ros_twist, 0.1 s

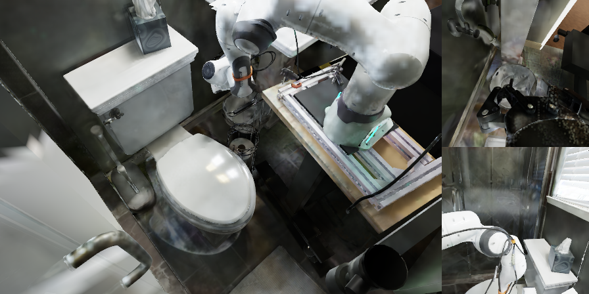R 11 -534 130, -66 -14 -74, -37 92 15, 75. Camera 601 274 1161, -26 -46 -85, -87 48 0

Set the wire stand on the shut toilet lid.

twist: {linear: {x: 0.059, y: 0.012, z: 0.078}, angular: {x: -0.13, y: 0.09, z: 0.09}}
gripper: {position: 0.075}
